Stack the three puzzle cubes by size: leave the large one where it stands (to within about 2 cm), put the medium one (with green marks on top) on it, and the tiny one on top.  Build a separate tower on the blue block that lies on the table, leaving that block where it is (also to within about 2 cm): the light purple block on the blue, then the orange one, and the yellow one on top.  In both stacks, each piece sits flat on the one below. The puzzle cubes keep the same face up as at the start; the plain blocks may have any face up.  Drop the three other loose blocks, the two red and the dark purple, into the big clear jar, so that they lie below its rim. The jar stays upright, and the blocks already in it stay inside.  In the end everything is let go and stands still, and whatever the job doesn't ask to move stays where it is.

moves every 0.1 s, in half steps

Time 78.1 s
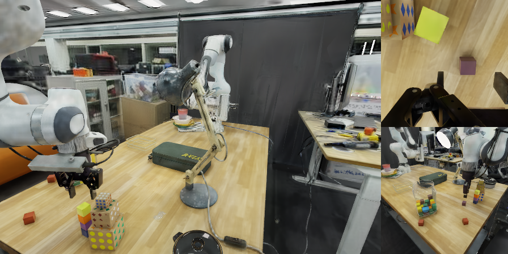C517 R414603379499600500400499504065e411445313

R489520513500498500500
R492516512
R495514509e491508520
R497516508e490508522
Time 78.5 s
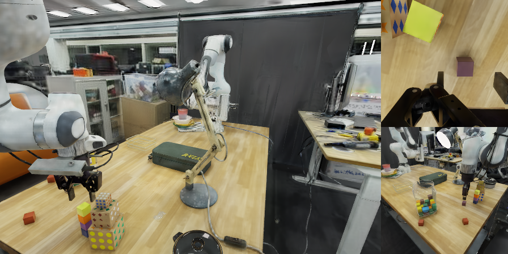C517 R412606380499600500400499504065e411447316

R495516507
R495512507
R497506508
R500502506
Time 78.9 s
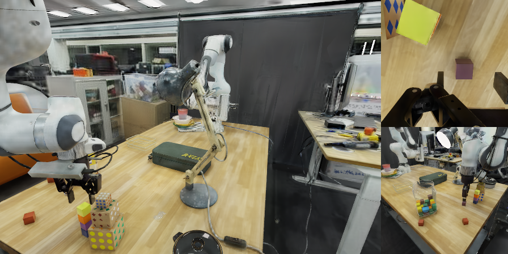C517 R412608380499600500400499503065e411449318

R502498507
R502498507
R500498506
hold
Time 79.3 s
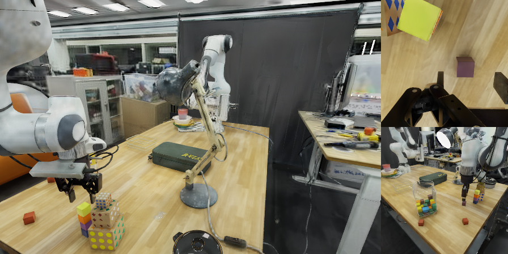C517 R412608380500600500400500503065e411449318

hold
hold
hold
hold
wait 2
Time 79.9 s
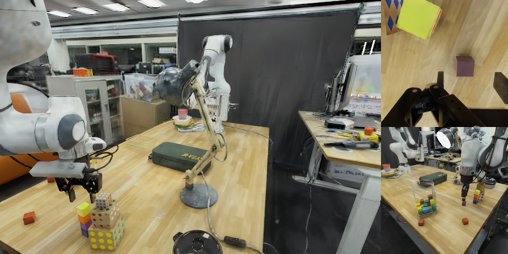C517 R412608381500600500400500503065e410449319

R499518497
R499538497500496500500
R498554499
R497562501
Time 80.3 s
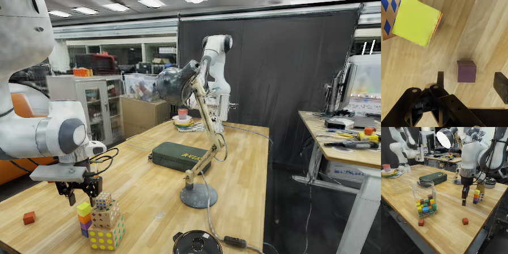C517 R412612380500600499400500503065e411451321

R499556504
R500546506
R502528507
R502516507
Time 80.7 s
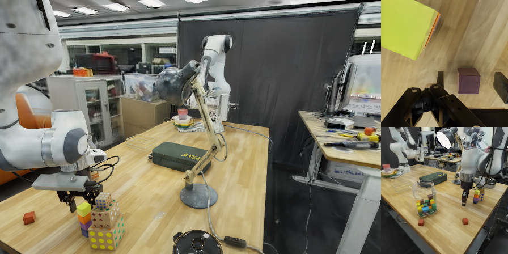C517 R412618379499600499400499503065e412456326

R502506507
R502502505
R501502504
hold
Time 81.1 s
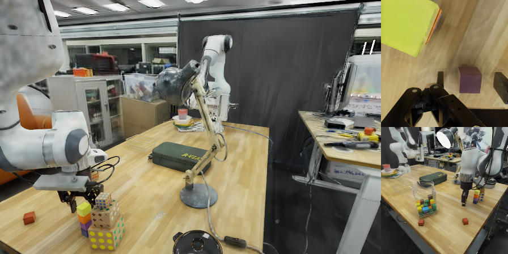C517 R412618380499600499400499503065e412456326

R499502502503498499460
R499502502501500498460
R500502500500500500460
R499502502500500500460
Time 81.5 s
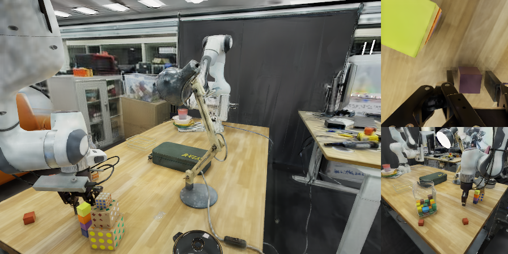C517 R412619380500600500400500502039e412456326

R500500500500500500460
R500500500500500500466
R500500500500500500474
R500500500500500500475
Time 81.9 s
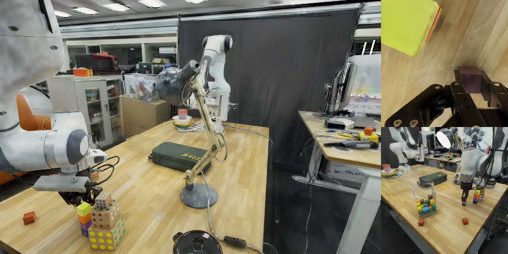C517 R412619380500600500400500502026e412456326

R500500500500500500475
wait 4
R500484500
R500466500
R495432507500504500490
R492398512500506500490
R481370529496512499490
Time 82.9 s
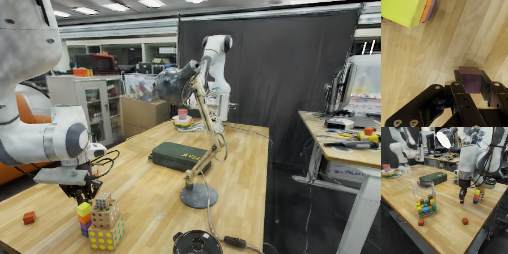C517 R410613385499600502400499505026e411453323

R469354540494516498490
R457352551494518498490
R451354557494520498490
R452358559494524500490
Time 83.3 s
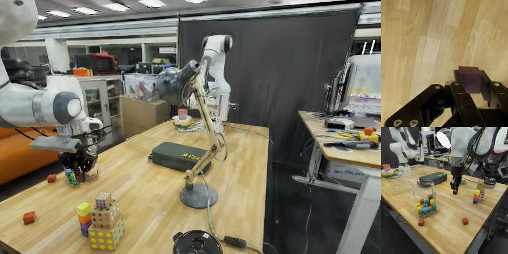C517 R404593397500600502401500515026e404444316

R454362560494528500490
R455364563494532500490
R454368566494534500490
R450392563495530502490
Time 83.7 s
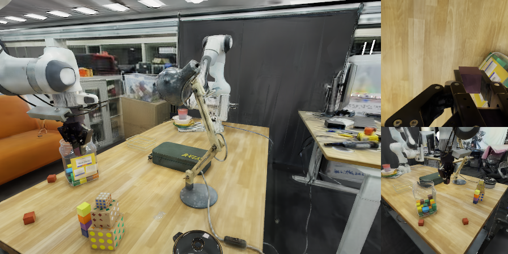C517 R398573410502600502405501530026e396439312

R447416560494526504490
R446436557494524504490
R458458541494518506490
R454476547494516506490
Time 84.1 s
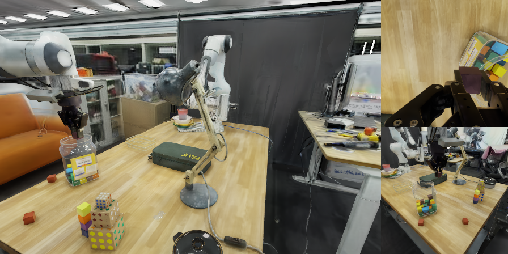C517 R392563419503600503409501541026e393439314

R451492555493516508490
R449500563494514506490
R457504555492510506490
R466512548492508504490
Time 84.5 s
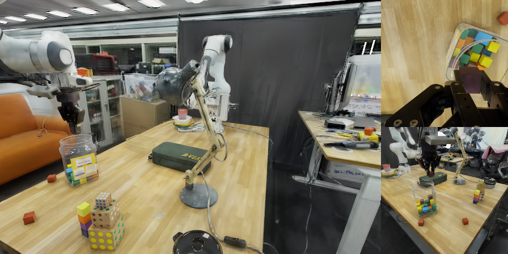C517 R385562428501600503412499547026e393442320

R475514540493506502490e499532546
R480514533493506502490
R482512528493504502490
R482508521494502500490
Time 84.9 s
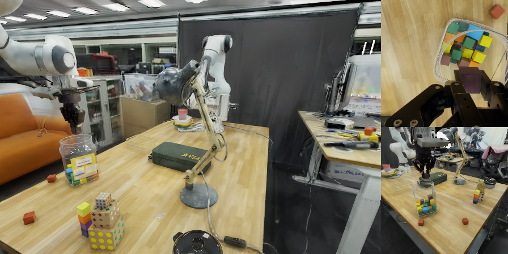C517 R382564434500600502413499550026e393446325

R488506515
R490508511
R491510507
R491510507
